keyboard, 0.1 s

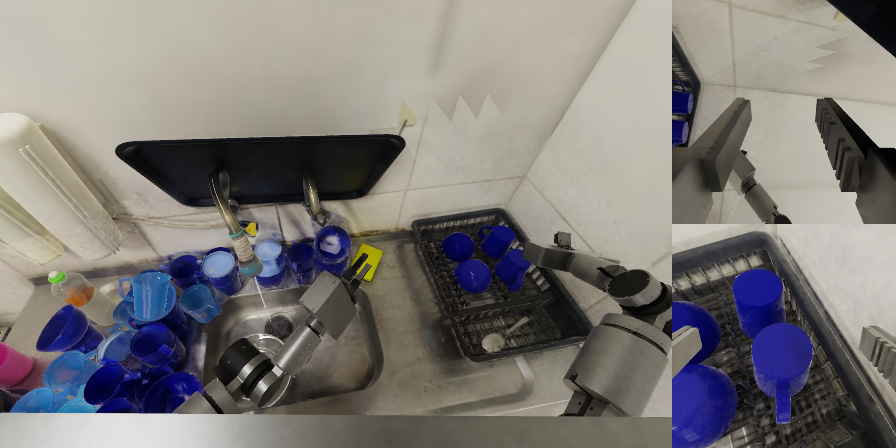R 530 600 448, 19 64 75, 97 -1 -24, 78. L 61 515 341, 62 -19 77, -25 -97 -3, 33. Base. Camera 923, 0 75 66, 100 0 0

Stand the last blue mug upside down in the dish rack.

esc
